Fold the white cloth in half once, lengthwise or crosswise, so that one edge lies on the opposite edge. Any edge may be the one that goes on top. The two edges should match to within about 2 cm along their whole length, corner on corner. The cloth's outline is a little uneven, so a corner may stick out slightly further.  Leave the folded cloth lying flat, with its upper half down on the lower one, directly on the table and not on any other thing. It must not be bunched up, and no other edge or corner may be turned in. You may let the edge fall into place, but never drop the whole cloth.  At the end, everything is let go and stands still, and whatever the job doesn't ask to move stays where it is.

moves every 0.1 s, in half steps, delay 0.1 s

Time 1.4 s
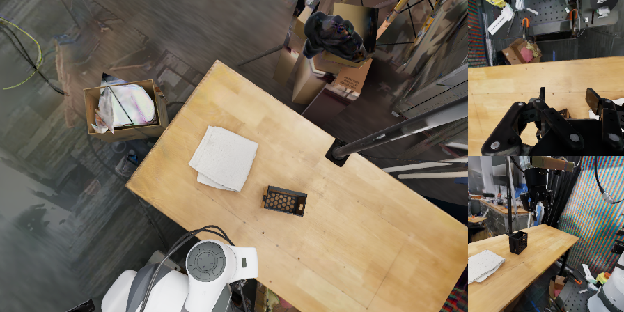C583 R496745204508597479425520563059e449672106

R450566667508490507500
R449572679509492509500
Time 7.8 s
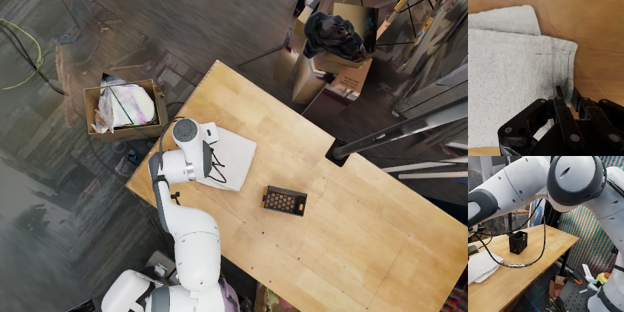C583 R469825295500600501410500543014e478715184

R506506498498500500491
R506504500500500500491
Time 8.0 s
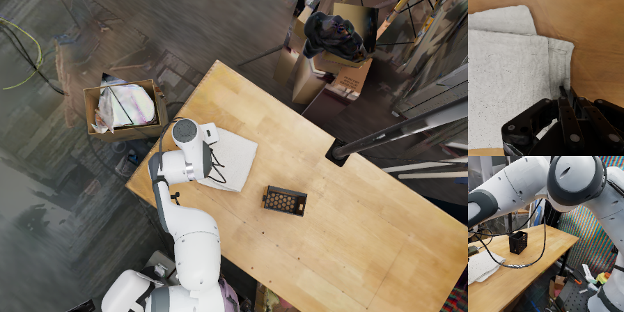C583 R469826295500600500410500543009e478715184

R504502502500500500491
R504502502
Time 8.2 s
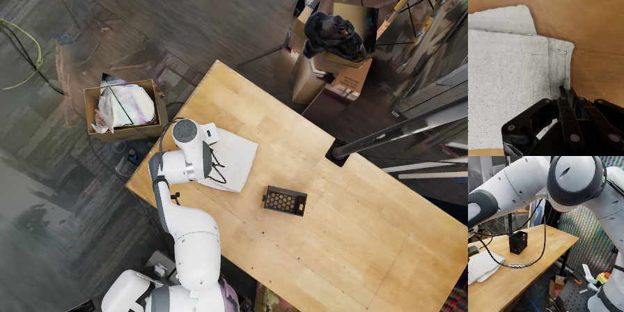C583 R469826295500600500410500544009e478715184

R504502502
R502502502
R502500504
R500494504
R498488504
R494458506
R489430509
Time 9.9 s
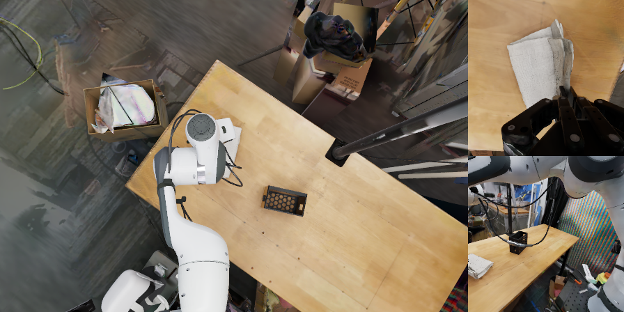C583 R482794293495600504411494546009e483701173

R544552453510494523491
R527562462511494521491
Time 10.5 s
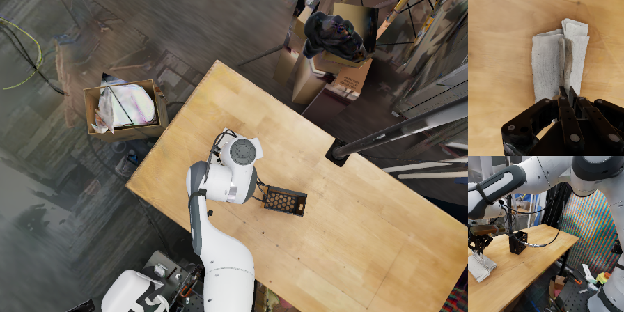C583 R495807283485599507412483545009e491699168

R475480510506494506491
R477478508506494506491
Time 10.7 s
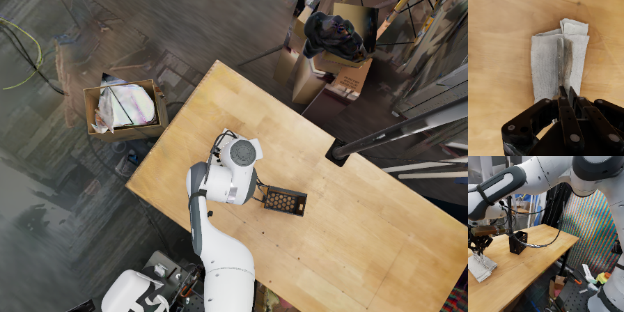C583 R495808283484599507412483545009e491699168

R479480509506494506491
R481480509506494506491
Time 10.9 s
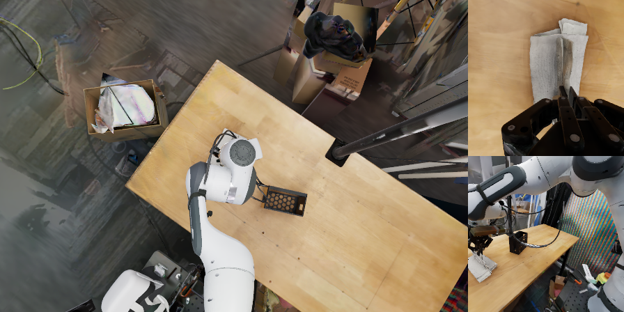C583 R494808283484598507412482545009e491699168

R485482507504496506491
R492484503
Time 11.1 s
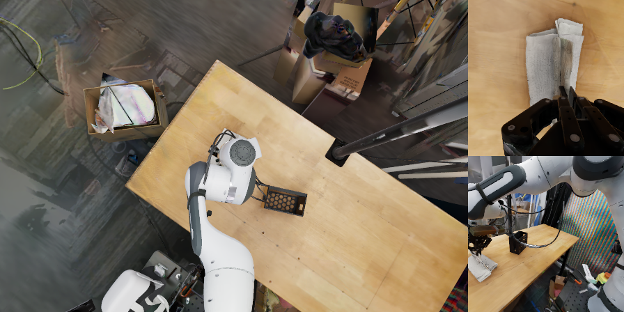C583 R492807284482598508412480543009e491699168

R498488500
R500492500
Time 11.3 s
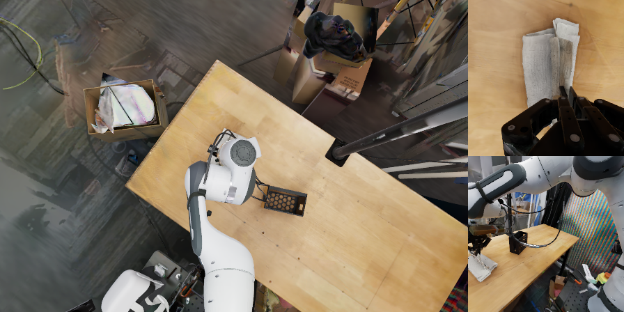C583 R492806285481598509412479543009e491699167

hold
hold
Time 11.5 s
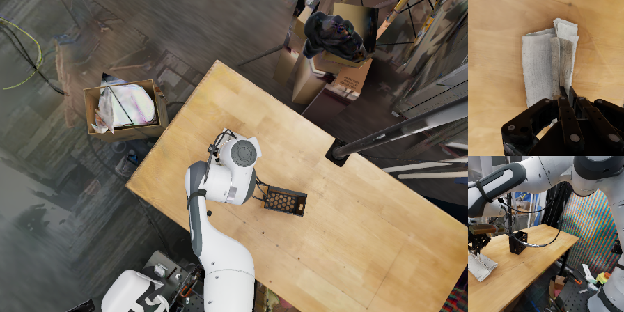C583 R492805285481598510412479542009e491699167

hold
hold
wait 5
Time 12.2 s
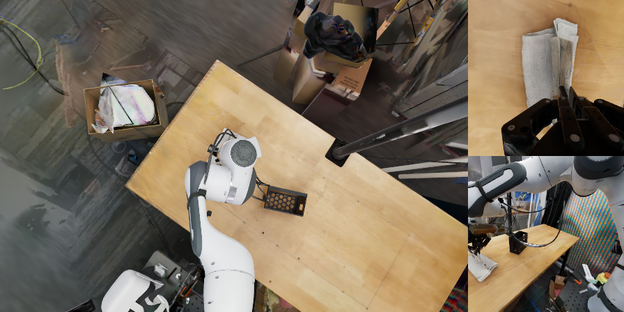C583 R492805285481598509412479542009e491699167

hold
hold
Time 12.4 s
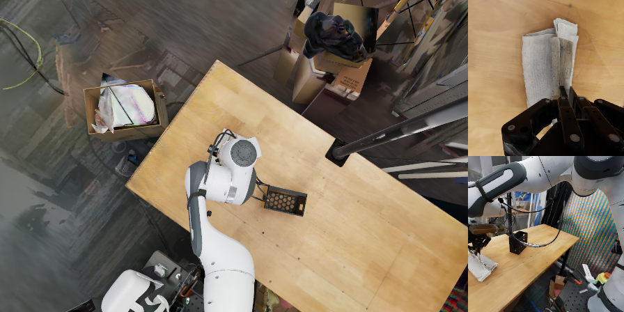C583 R492805284481598509412479542009e491699167

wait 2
R508504497
R517506493502500502491
R539520483505500508491
R560534472509500515491
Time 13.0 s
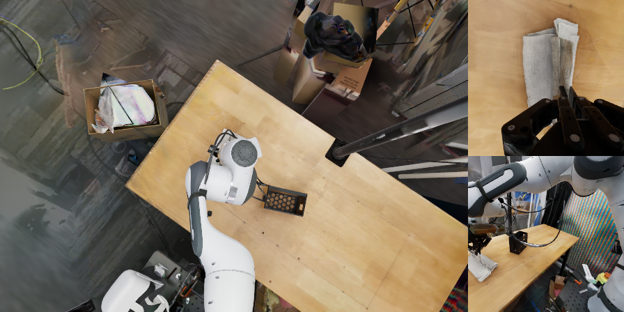C583 R493805284480598509412478543009e492699167

R571552465511500517491
R570564469513500517491
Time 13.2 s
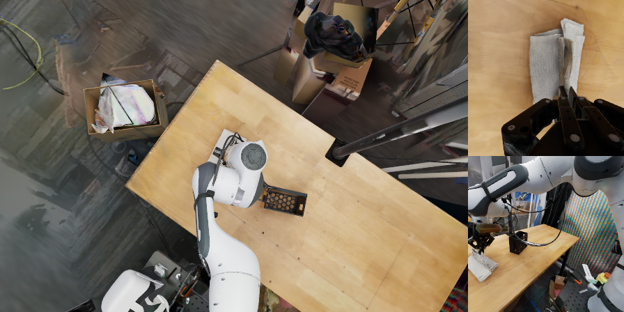C583 R497807281477597509413475543009e494699166

R550568480511500513491
R529566492511498511491
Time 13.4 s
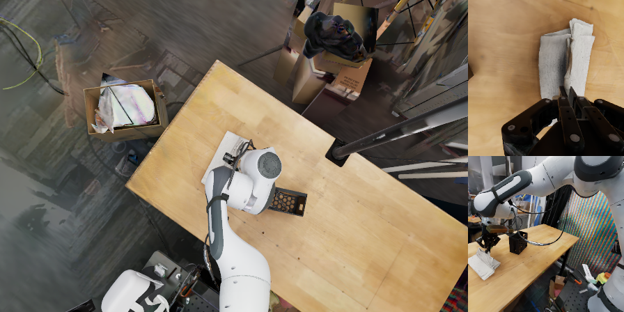C583 R504811278473596511414471542009e498700164

R510550503510498507491
R497536510508500505491
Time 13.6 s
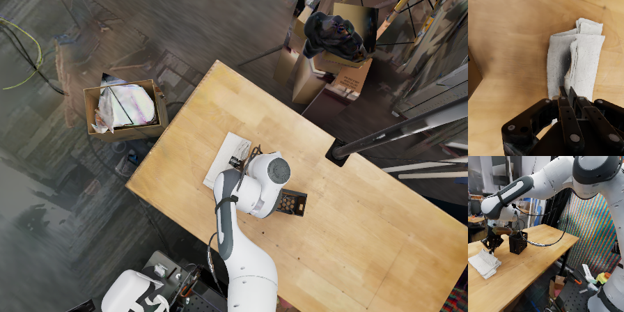C583 R507814276471595512415468542009e501701163

R491524511508500503491
R491518511508500501491
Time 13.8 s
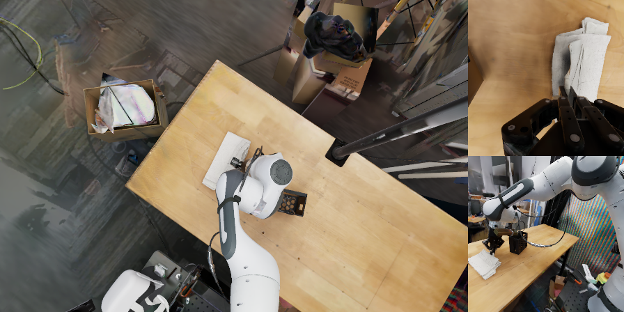C583 R507816276470594512415467542009e502702164

R493514512506500500491
R497514510506500500491
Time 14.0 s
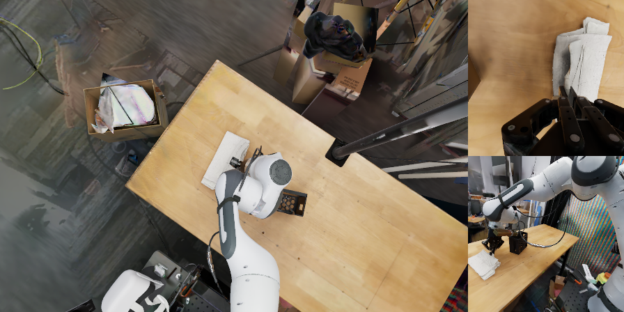C583 R507816276469594512415467542009e502702164

R497514510
R499514508
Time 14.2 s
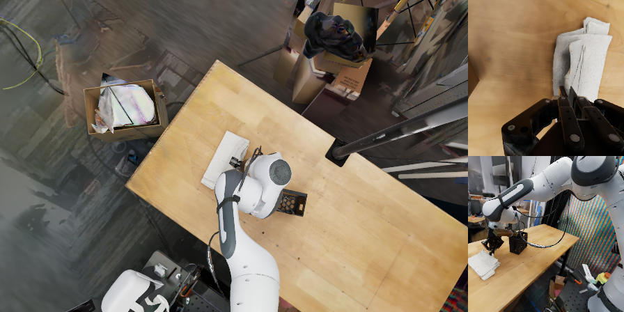C583 R506817277469594513415467541009e502702164

R500512504
R500506502
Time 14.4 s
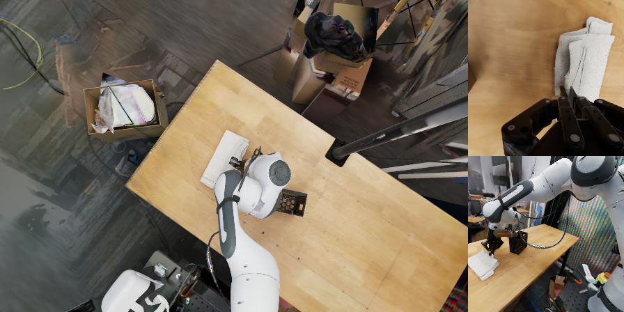C583 R506818277469594514415466541009e502703164

hold
hold
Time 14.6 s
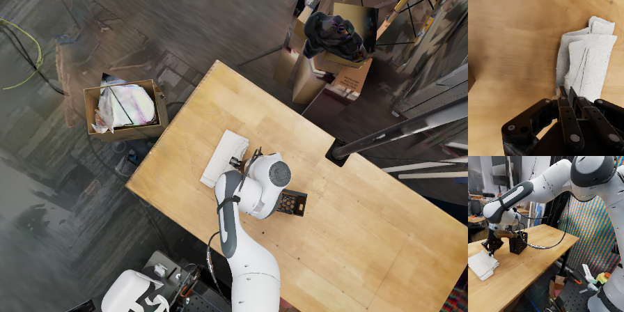C583 R506818277469594515415466541009e503703164

hold
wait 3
R500500500500500500540
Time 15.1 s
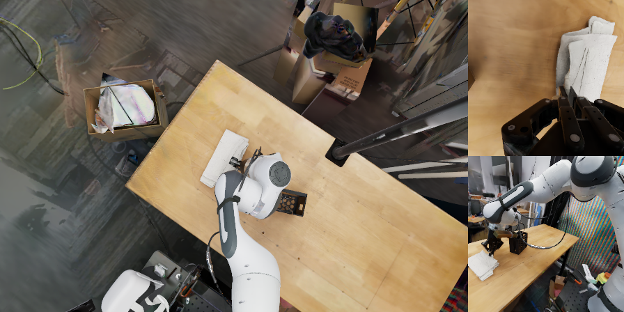C583 R506818278469594515415466541009e503703164

R500498500500500500540
R500494500500500498540
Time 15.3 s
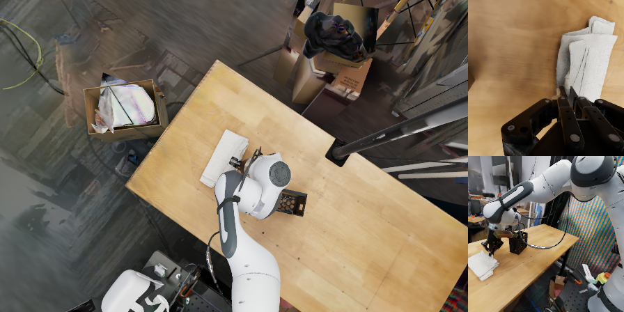C583 R506818278469594515415466541015e503703164

R500492500498500498540
R502470498495500492540
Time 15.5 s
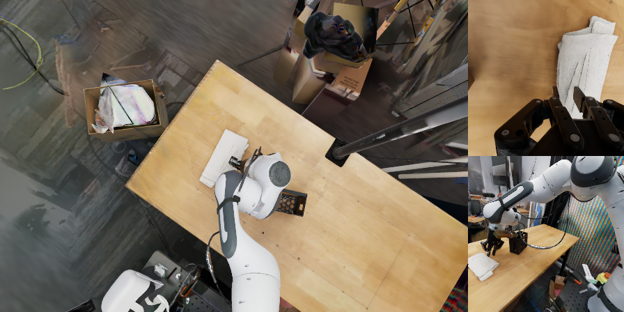C583 R506818278469594515415466541034e503703164

R504448498493500485540
R506402496486500473539
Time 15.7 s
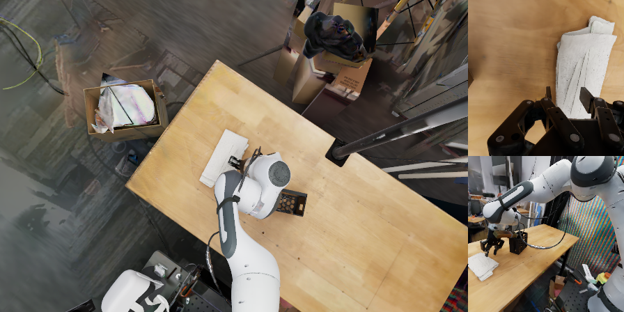C583 R506817278469594515415466540053e502703164

R509366493479502460530
R511338489473504452520
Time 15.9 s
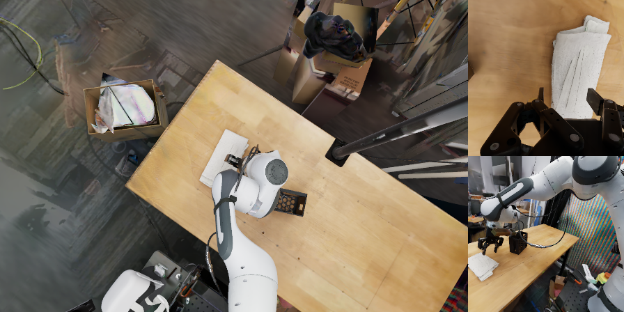C583 R505812279473595514413470540072e500700163

R513326487472504448510
R517360485477506456500
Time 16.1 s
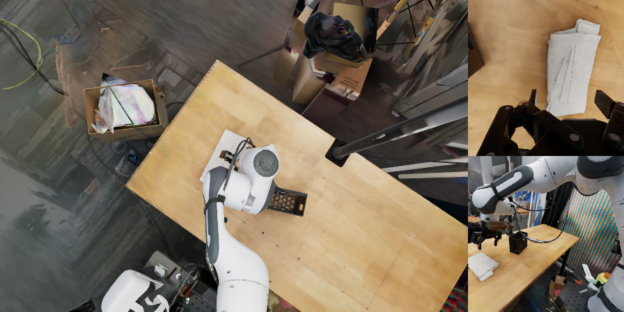C583 R504802279483598509410481540087e494696163

R523400486482508467500
R527448486487508479500
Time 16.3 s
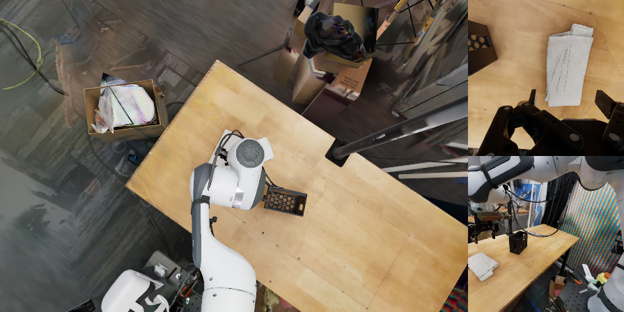C583 R503790279492600505409491540087e489693162

R531480486491508485500
R529494488491508489500
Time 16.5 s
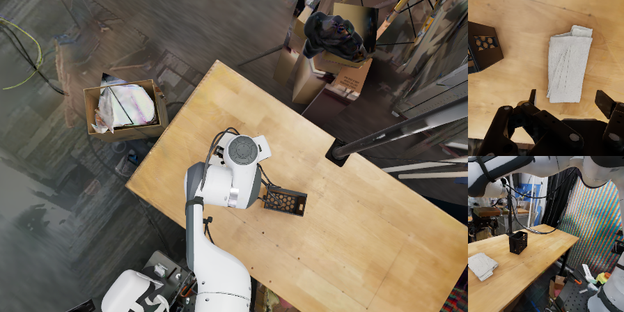C583 R504787279495600503409494540087e487692161

R525494490493506489500
R519494491493506491500
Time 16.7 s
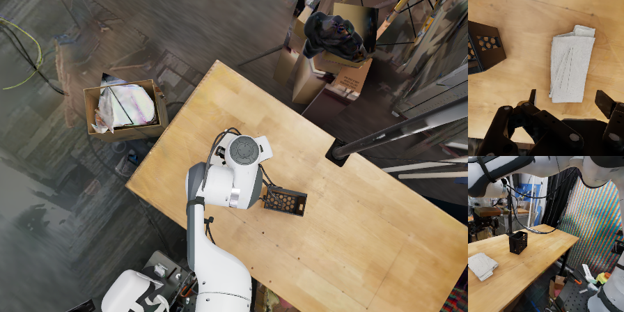C583 R505787278496600503409495541087e487692161

R517492493493506491500
R512492497495506492500
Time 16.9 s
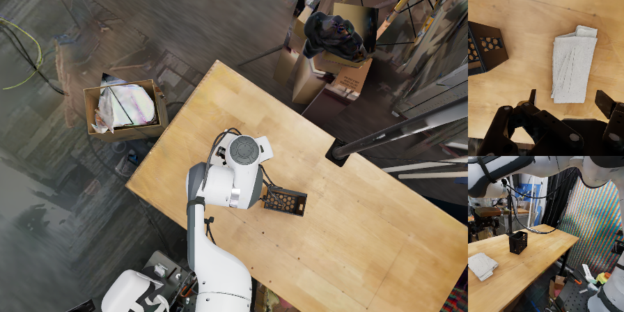C583 R506787277497600502409497541087e487692161

R508492501496504494500
R504496502
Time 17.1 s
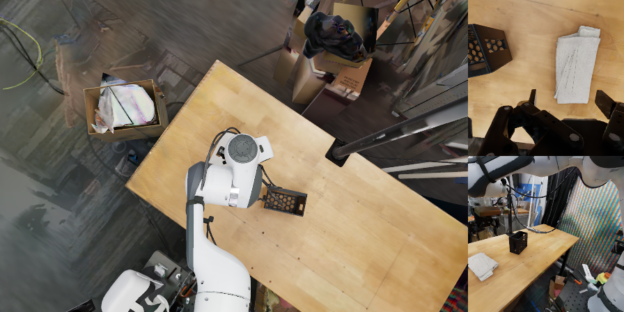C583 R507786277499600500410499543087e487692162

hold
hold
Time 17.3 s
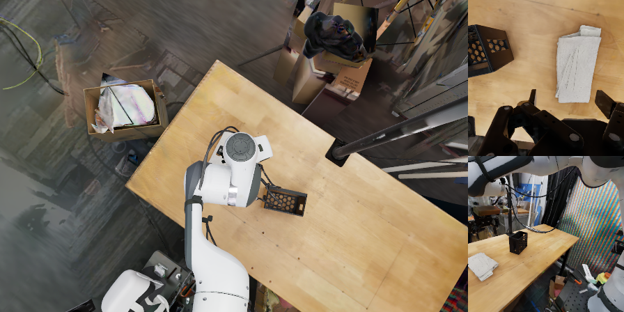C583 R507786277501600500410501543087e486692162

hold
hold
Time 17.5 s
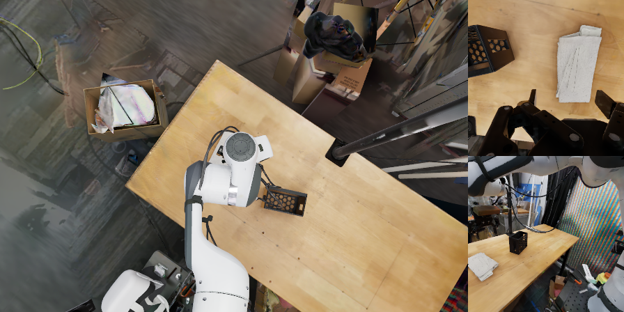C583 R507786277501600500410501544087e486692162

hold
hold
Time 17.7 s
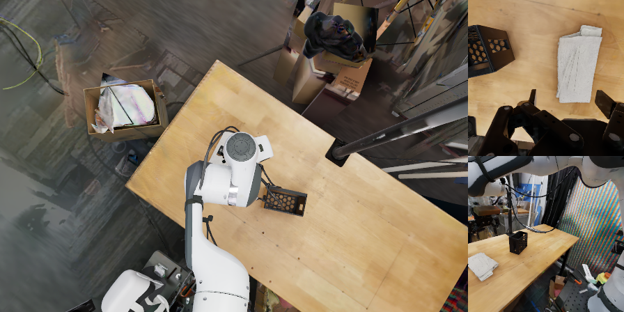C583 R507786277501600500410501544087e486692162

hold
hold
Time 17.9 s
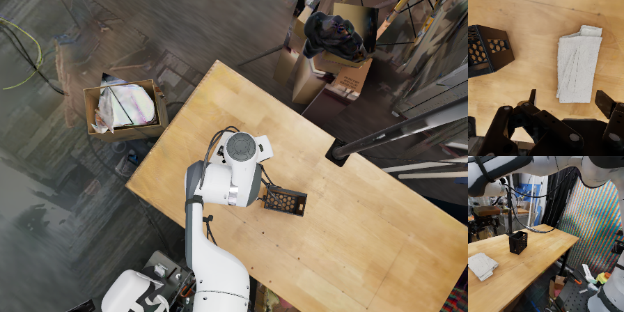C583 R507786277501600499410501544087e486692162

hold
hold
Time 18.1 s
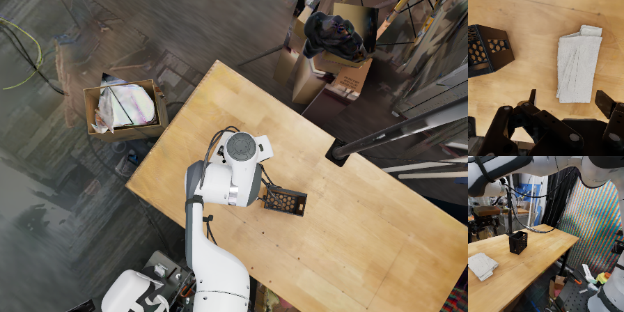C583 R507786277501600499410501544087e486692162

hold
hold
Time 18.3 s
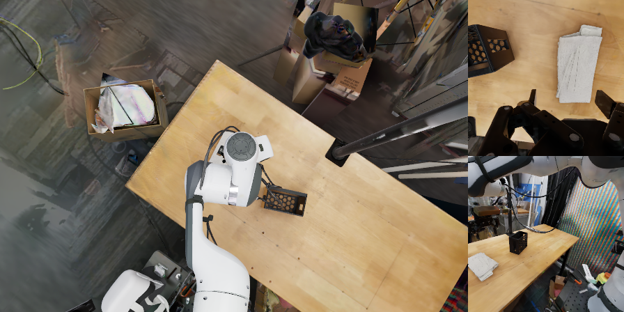C583 R507786277501600500410501544087e486692162

hold
hold
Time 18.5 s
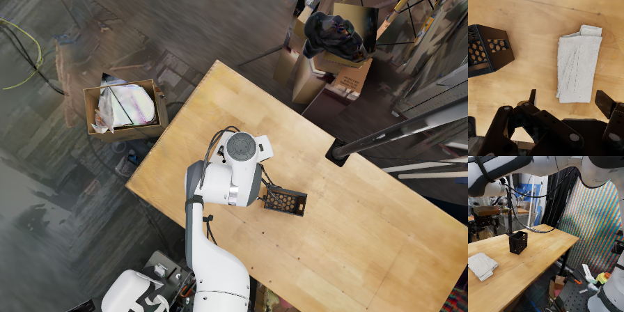C583 R507786277501600500410501544087e486692162

hold
hold
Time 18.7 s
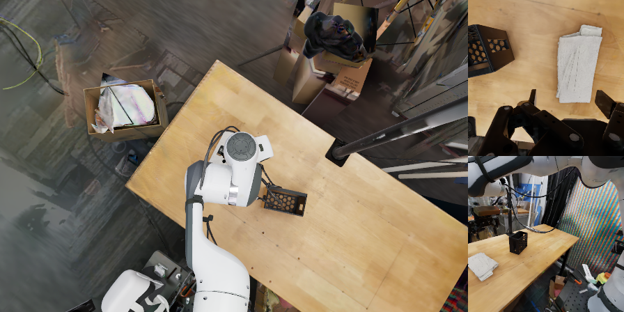C583 R507786277501600500410501544087e486692162

hold
hold
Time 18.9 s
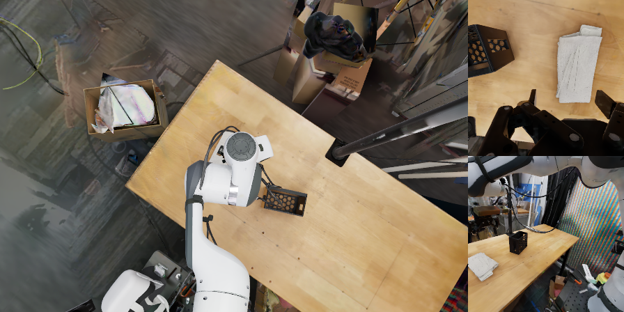C583 R507786277501600500410501544087e486692162

done
